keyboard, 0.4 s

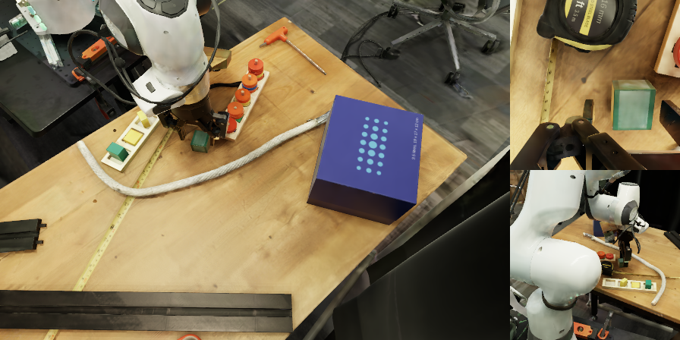R -121 615 390, -2 100 2, 98 3 -19, 57. Camera 644, 0 89 45, 100 0 0

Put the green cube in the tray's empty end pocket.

> f1
